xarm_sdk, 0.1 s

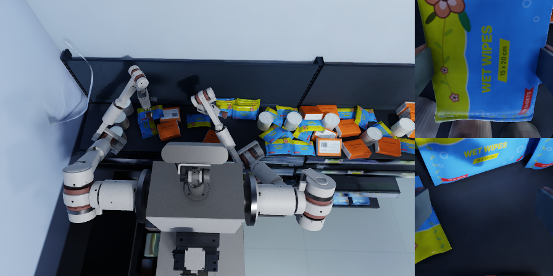R 527 -76 57, 35 -34 -87, -30 -92 24, 78. L 509 281 88, 0 -1 -100, -97 -25 0, 72. Camera -198 -33 1171, 47 1 -88, 3 -100 0
right.set_servo_cartesian([526.6, -75.6, 57.4, 164.9, -25.1, -11.8])
right.set_gripper_position(850)
left.set_servo_cartesian([508.5, 280.7, 87.7, -179.9, -0.3, -75.3])
left.set_gripper_position(787)

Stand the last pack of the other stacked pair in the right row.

right.set_servo_cartesian([528.2, -49.1, 58.6, 171.5, -21.0, -31.0])
right.set_gripper_position(847)
left.set_servo_cartesian([508.3, 280.7, 88.0, -179.9, -0.3, -75.3])
left.set_gripper_position(680)
